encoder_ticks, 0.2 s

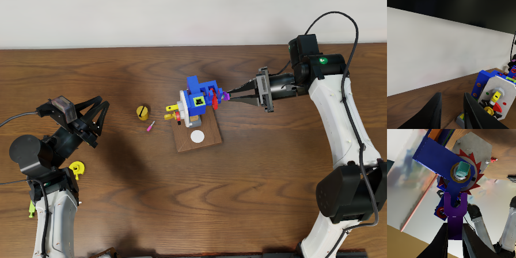R joints 4 115 109 -74 -72 67, 392 -63 297, 0 95 -30, -83 -17 -53, 14. L joints 22 74 38 40 61 -15, 370 246 315, 79 -62 3, -61 -77 18, 21. Camera 50 42 932, 38 -1 -93, -3 -100 0
2093,3351,3293,1210,1225,2816,14,2300,2892,2486,2503,2743,1882,21

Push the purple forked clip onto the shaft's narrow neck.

2096,3354,3291,1204,1229,2820,0,2300,2892,2486,2503,2743,1882,20
